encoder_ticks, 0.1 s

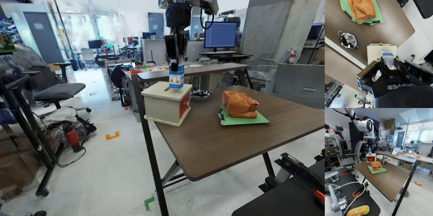R joints 3 38 22 -88 -14 123 -19, 651 255 192, -4 3 -100, -74 68 5, 37. Camera 244 441 268, 85 -27 -45, -32 -95 -4
2085,2483,2295,1044,1892,3449,1830,37

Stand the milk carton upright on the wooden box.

2108,2507,2274,1071,1866,3459,1863,0
